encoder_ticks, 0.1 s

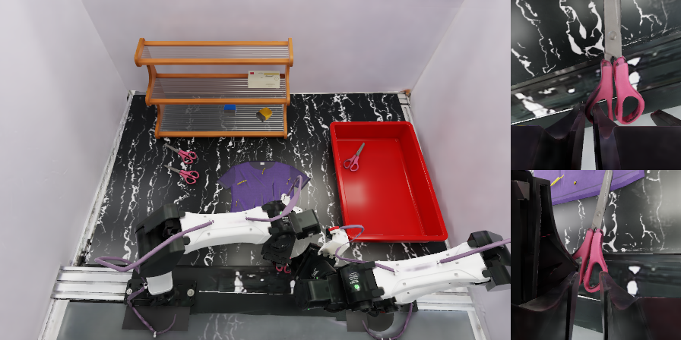R joints 99 61 36 -44 49 105, 72 -67 106, 71 34 -62, -5 -85 -53, 21. L joints -72 103 77 -59 -4 -54, 82 -15 76, 10 -8 -99, -31 -95 5, 8. Camera -142 32 947, 51 2 -86, 2 -100 -1
3175,2739,2453,1550,2608,3245,21,1226,3222,2928,1379,2007,1435,8

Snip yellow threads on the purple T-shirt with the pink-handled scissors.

3196,2732,2421,1575,2638,3288,21,1226,3222,2928,1379,2007,1435,0
